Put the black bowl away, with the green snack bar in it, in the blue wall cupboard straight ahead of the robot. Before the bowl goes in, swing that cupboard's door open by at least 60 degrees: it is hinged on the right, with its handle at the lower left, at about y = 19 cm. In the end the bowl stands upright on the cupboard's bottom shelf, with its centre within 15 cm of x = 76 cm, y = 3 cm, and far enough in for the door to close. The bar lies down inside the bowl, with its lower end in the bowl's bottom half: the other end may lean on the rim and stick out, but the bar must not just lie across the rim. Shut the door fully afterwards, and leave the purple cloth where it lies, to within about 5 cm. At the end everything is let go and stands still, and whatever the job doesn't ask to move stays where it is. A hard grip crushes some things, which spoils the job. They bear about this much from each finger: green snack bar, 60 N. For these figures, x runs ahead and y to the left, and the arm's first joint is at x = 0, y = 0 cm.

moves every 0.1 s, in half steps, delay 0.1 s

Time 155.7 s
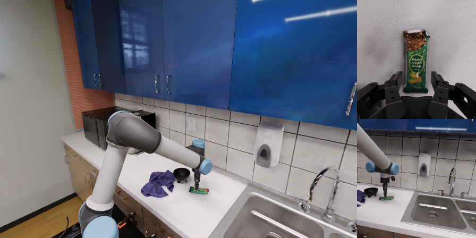C515 R530678485500600500483500401062

R505520497
R502520496
R501520497
R500520496
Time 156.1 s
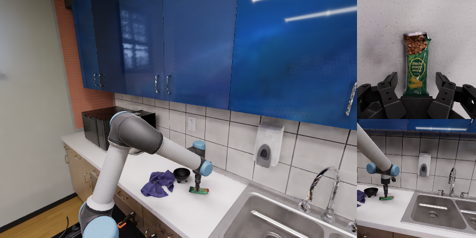C515 R531680485500600500483500401064

R500520496
R500518496
R498516497
R498516497
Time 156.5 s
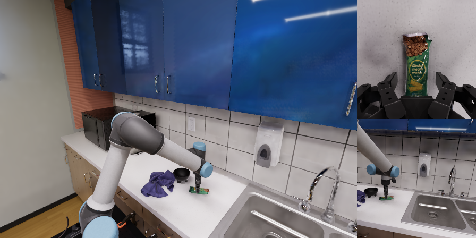C515 R531682485500600500483500401064

R498514497
R498514497
R498514497
R498514497
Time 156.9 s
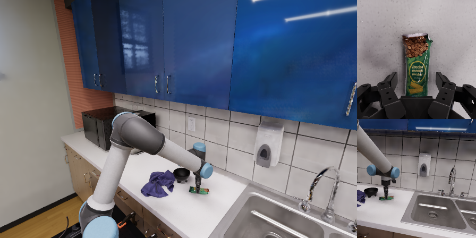C515 R531683485500600500483500401064

R497512495
R497512495
R497512495
R498512497
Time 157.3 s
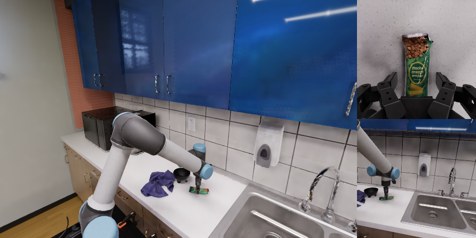C515 R531684485500600500483500401064

R498512497
R498512497
R498512497
R498510497
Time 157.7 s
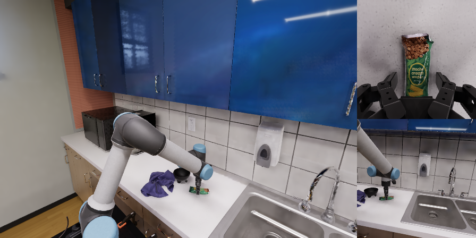C515 R532685485500600500483500401064

R497508495
R497506495
R497506495
R496504498
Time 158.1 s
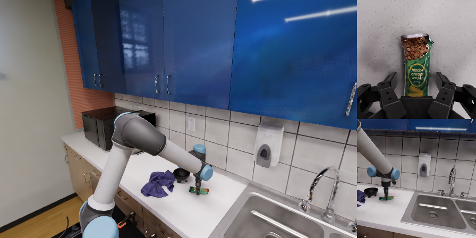C515 R532686484500600500483500401064

R496502498
R499502498
hold
hold
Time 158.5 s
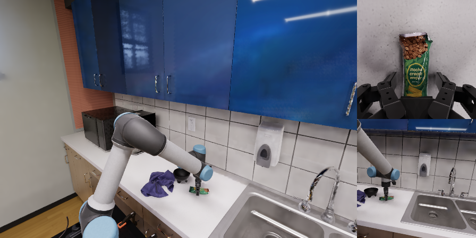C515 R531686484500600500483500401064

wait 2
R501498502500500500460
R501498502500500500460
R501498502500500500460
hold
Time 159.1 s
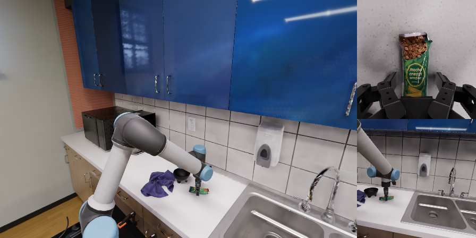C515 R531686484500600500483500401045

R501498502500500500460
R500496500500500500463
R497492499500500500464
R498492501500500500464
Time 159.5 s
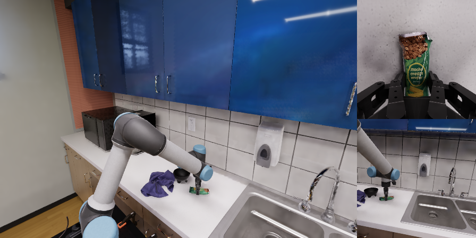C515 R531686484500600500483500401036

R498492501500500500464
R500492500
R500494500
R501494502
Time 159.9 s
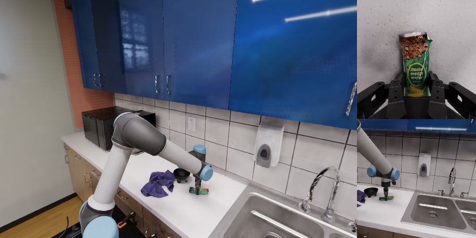C515 R531686484499600500483499401036

R501494502
R501482502
R501472502
R501462502
R500456500
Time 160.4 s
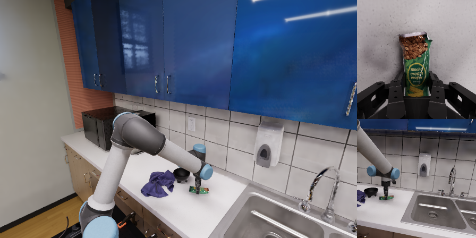C515 R531683484499600500483500401036

R500454500
R500456500
R500456500
R500454500
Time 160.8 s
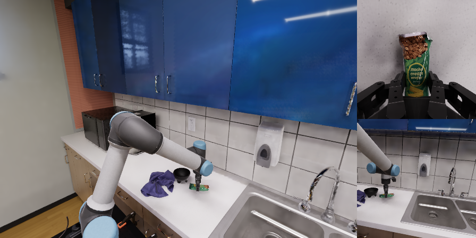C515 R531677484499600500483500401036

R500454500
R501452502
R501452502
R501454502
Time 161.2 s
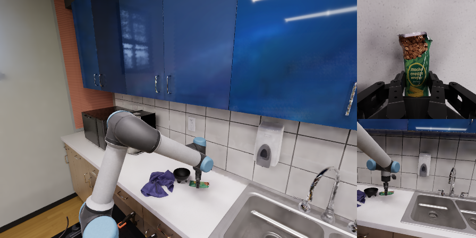C515 R531672484499600500483500401036

R500454500
R500454500
R500454500
R500452500
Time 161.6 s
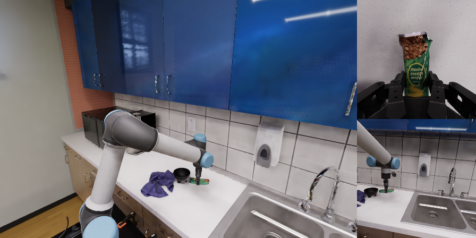C515 R531667484499600500483500401036

R500452500
R501456502
R501468502
R501478502
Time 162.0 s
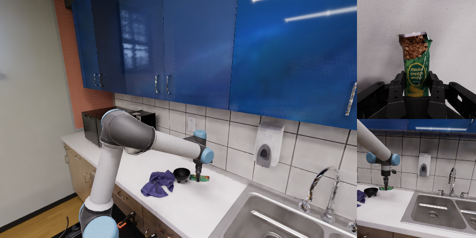C515 R531661484499600500483500401036

R500488500
R500494500
hold
hold
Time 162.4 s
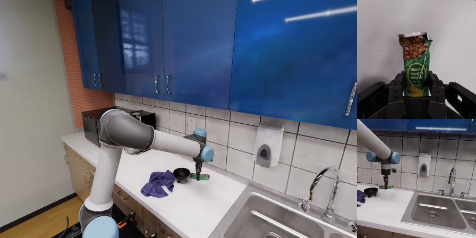C515 R531660484499600500483500401036

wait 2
R497502509500496496490
R486508530499486484490
R468512561499474469490
R445514595498460453490
R418510624499448439490
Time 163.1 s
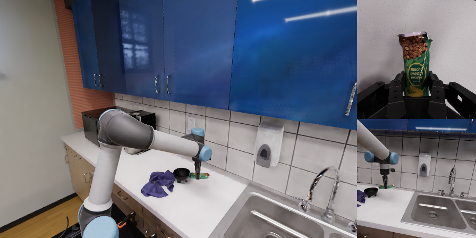C515 R529660488508600500490501401036

R392502642501442428490
R371492643504442426490
R360482633507446426490
R365478611509454437490
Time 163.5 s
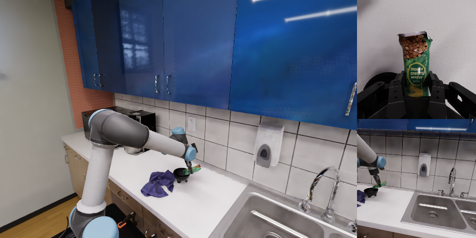C515 R517659506537593506514501401036

R387480580507464452490
R420490549505476468490
R450498525502486482490
R472504511501494490490
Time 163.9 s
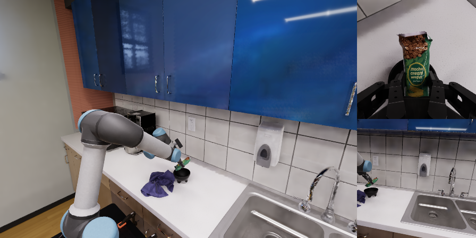C515 R505656515552584516527501404036

R486508504
R491510501
R494512499
R496510498
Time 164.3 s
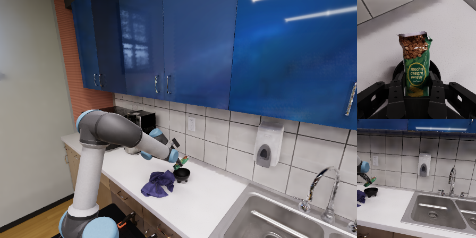C515 R503656516554582516528500404036

R496508498
R499506498
hold
hold
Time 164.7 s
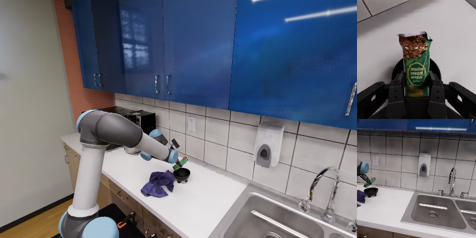C515 R503657516554583516528500404036

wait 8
R506508501
R508520502
R512532504
R512540504
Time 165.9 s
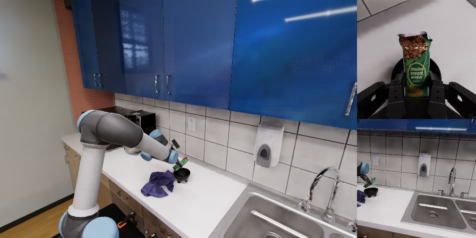C515 R504659516554583516528500404036

R512546504
R511546502
R511544502
R508536502
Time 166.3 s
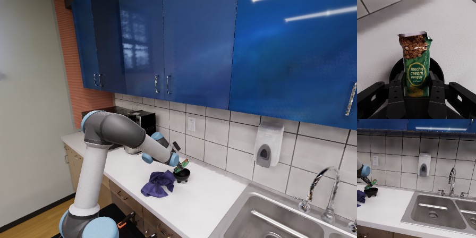C515 R505663516554583516528500404036

R507532500
R507530500
R506530501
R506530501
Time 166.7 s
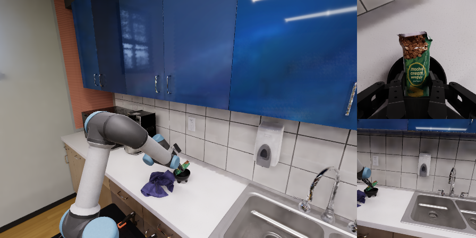C515 R506666517554583516528500404036

R506530501
R504528500
R504526500
R504524500
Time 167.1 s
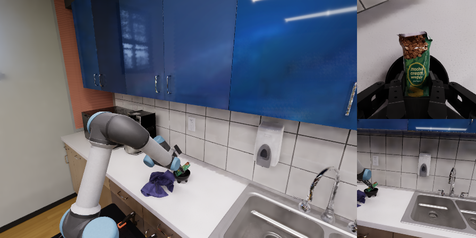C515 R507669517554583516528500404036

R504522500
R503520498
R502518499
R502518499
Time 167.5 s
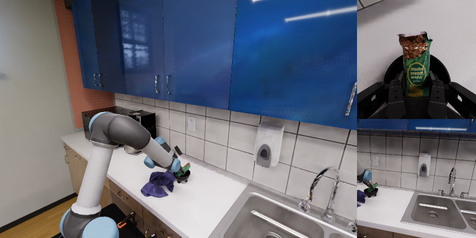C515 R508671517554583516528500404036

R502516499
R502516499
R502514499
R502514499
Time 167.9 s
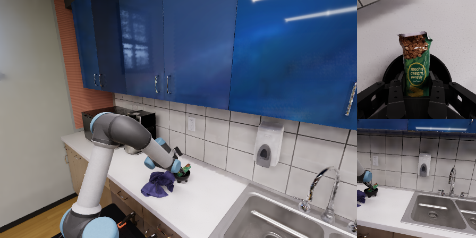C515 R508672517554583516528500404036

R502514499
R502514499
R502514499
R502512499
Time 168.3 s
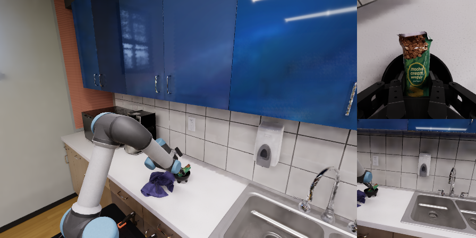C515 R508673517554583516528500404036

R502512499
R502512499
R502512499
R499510498
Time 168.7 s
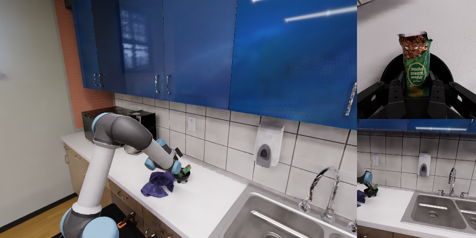C515 R509674517554583516528500404036

R499508498
R499508498
R499506498
R499506498
R499506498
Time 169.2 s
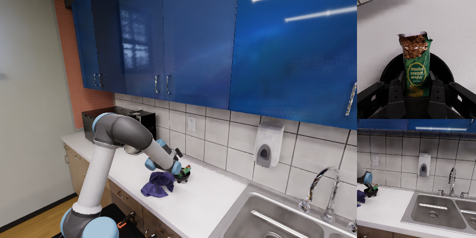C515 R509675517554583516528500404036

R499504498
hold
hold
hold
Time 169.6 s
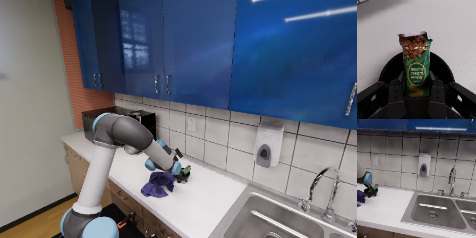C515 R509675517554583516528500404036

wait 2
R500500500500500500514
R500500500500500500511
R500500500500500500511
R500500500500500500511
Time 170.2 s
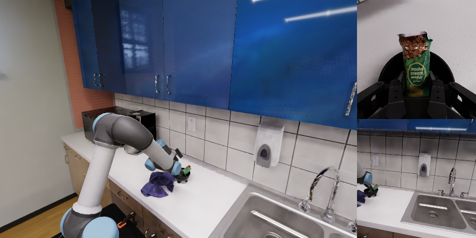C515 R509675517554583516528500404042

R500500500500500500511
hold
hold
hold
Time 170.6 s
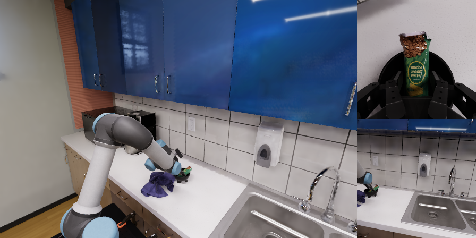C515 R509675517554583516528500404047

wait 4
R497488499
R494476499
R489464498
R487456499
R487458499
R487454499
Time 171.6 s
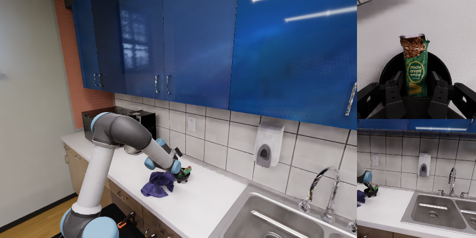C515 R508672517554583515528500404047

R487452499
R486448500
R486446500
R487452501
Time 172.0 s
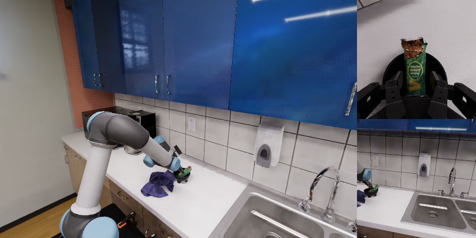C515 R506667516554583515528499404047

R489462502
R493472504
R496480505
R496484505
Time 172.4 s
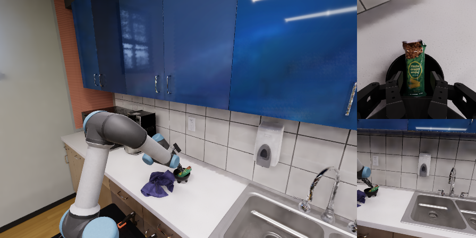C515 R505664516554583515528499404047

R498488504
R498488504
R499490506
R498492504
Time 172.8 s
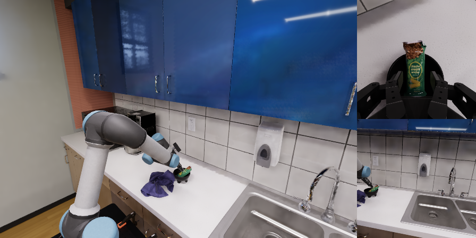C515 R505663516554583516528500404047

R499496503
hold
hold
hold
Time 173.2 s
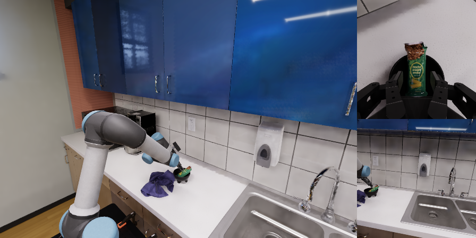C515 R505662516554583516529500404047

hold
R501496502500498500500
R503480508505496497500
R505454518513490491500
R506420532522484483500
R507384541531478475500
R505348544538474466500
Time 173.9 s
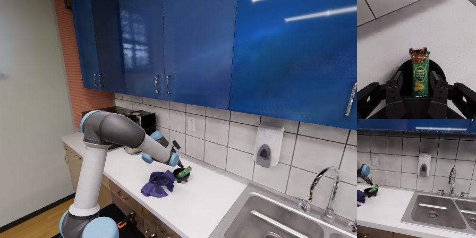C515 R506654520558577526534506406047

R499314543544470457500
R492282539550466449500
R480254527553464442500
R467232512555464434500
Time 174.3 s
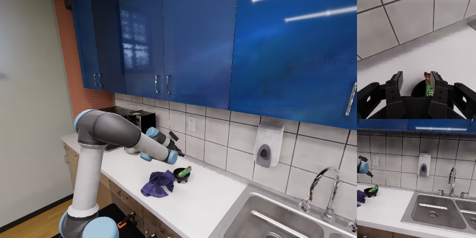C515 R506632525565561545547515413047

R469290501542472447500
R459280484543474441500
R445272467545476437500
R430250447549478428500
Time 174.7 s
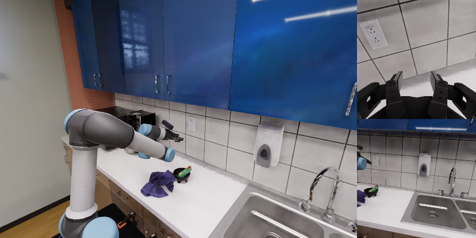C515 R501600525571528565563518424047

R441302453540484443500
R430298436539486439500
R422304420539488439500
R411300403540492433500
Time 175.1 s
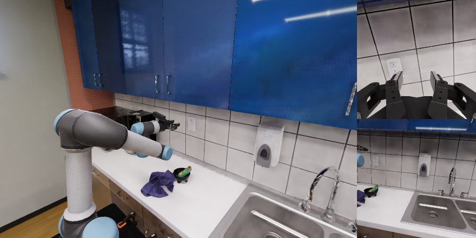C515 R494577519570501572571514431047

R403304391542494432500
R404324388540498436500
R410352394534500442500
R423384407529500453500
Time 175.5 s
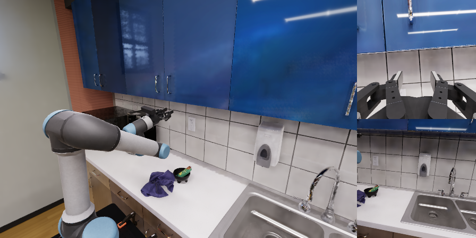C515 R482551505563467570575504434047

R441420431520500465500
R461452454512500478500
R478476474507500488500
R489490486503500493500
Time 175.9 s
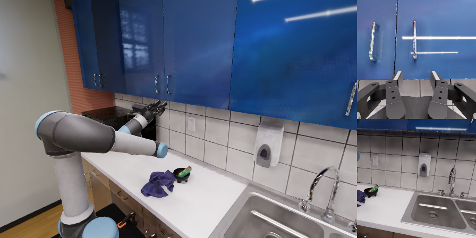C515 R476543498559456567575501434047

R496498493
hold
R502504499
R502504499
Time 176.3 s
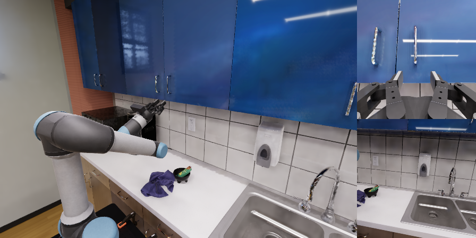C515 R475543497558454567576500434047

R502504499
hold
hold
hold
